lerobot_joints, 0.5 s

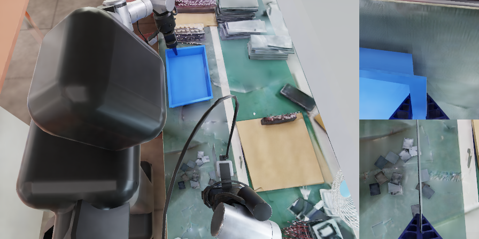R joints -57 -71 51 -127 -89 64 -115, 292 -91 202, 0 50 -86, 100 0 0, 2. L joints 3 61 18 -46 84 72 -41, 198 621 24, 19 -16 -97, -7 98 -18, 15. Camera 158 -204 948, 3 43 -90, 100 -7 0
{"right_j1.pos": -56.9, "right_j2.pos": -71.2, "right_j3.pos": 51.3, "right_j4.pos": -127.1, "right_j5.pos": -88.7, "right_j6.pos": 63.7, "right_j7.pos": -114.8, "right_grip.pos": 2, "left_j1.pos": 3.5, "left_j2.pos": 60.6, "left_j3.pos": 17.6, "left_j4.pos": -46.0, "left_j5.pos": 84.3, "left_j6.pos": 72.0, "left_j7.pos": -41.0, "left_grip.pos": 14}

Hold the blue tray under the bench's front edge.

{"right_j1.pos": -56.9, "right_j2.pos": -71.2, "right_j3.pos": 51.3, "right_j4.pos": -127.1, "right_j5.pos": -88.7, "right_j6.pos": 63.7, "right_j7.pos": -114.8, "right_grip.pos": 0, "left_j1.pos": 9.1, "left_j2.pos": 59.8, "left_j3.pos": 20.6, "left_j4.pos": -51.0, "left_j5.pos": 87.8, "left_j6.pos": 74.4, "left_j7.pos": -42.1, "left_grip.pos": 0}
